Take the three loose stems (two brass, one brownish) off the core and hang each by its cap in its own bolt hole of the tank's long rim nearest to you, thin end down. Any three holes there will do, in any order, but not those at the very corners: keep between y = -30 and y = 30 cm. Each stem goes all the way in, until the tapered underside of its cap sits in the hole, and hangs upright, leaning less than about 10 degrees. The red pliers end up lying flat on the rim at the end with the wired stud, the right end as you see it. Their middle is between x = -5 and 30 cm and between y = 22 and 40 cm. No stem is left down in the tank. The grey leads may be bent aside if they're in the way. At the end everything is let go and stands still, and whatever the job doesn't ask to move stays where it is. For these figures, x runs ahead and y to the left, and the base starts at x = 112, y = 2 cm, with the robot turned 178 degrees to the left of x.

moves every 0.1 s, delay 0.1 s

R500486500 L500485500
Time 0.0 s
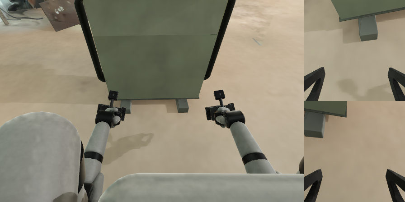C546 R588654382515565574597476501089e576602265 L447656383488566574598521497089e455602266

R500471499 L502475497
R499454500502500500500 L502458497501501499500
R500447500 L500453495
R501444499502500500500 L499449494500500500500
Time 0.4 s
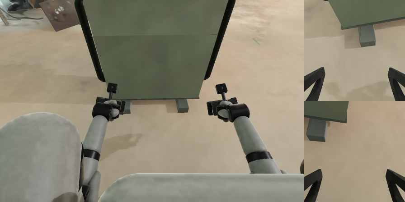C546 R587644382515565574597477501089e577602264 L448645384489565575598521496089e453602266

R501443498 L500449494e499499501
R500440499e503496507 L500445496501500500500e500498505
R500438501503499500500e503494512 L500443498
R500438501503500500500 L503442499
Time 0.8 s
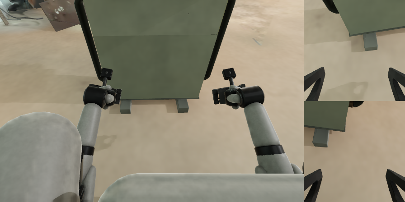C546 R587622380514566574597477502089e581600264 L447623382487564576597523497089e451601265

R501439500 L501441499502501499500
R499437501503500500500 L501441499
R499436501504499500500 L501443498
R499438500 L502441499501501500500
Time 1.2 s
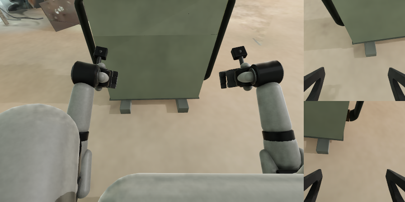C546 R587595380514563576597477501089e583595272 L447596381488563577598522498089e448595273

R499438500 L502439499
R498435501 L502440499502501499500
R504434499502501498500 L495439498503501501500e480457511
R506457500 L494458499500498501500
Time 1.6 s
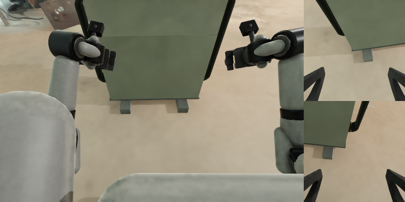C546 R585573379511562578598478503089e589584280 L449573380490560580598521496089e442585281

R502458500502500500500 L499462499501501500500
R498473498499501501500 L502476497497499499500
R500460499502499500500 L502464498500502500500
R500469499499501500500 L501474498499500500500
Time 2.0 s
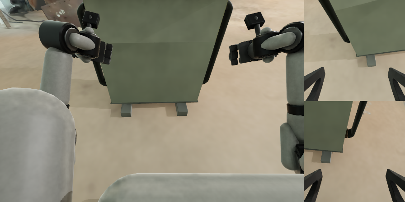C546 R585572380512560579597477503089e591585282 L447572381489558581597522497089e440586283

R500481499 L501487497497498499500
R499468499 L500473498499500499500
R498473499 L503479497497500499500
R499457500503499500500 L501464498500502500500
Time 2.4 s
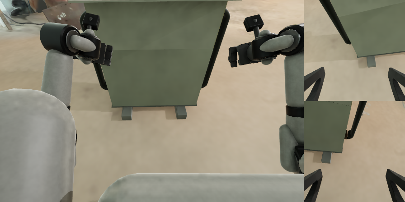C546 R584570382512561579597477503089e589583284 L446569383489558581597522497089e439583284

R500467499501501500500 L501472497498499500500
R501458499503500500500 L500461498501501500500
R500469499500501500500 L501472497498499499500
R501458499502499500500 L501463498501501499500
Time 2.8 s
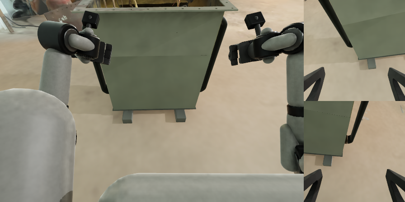C546 R586569380511559580597478503089e592584283 L448569381489557582597523497089e441584283

R500468499499502500500 L501473498499500500500
R501481499 L501486497497498499500
R500467499 L501473498499500499500
R498473498 L504478497497500499500
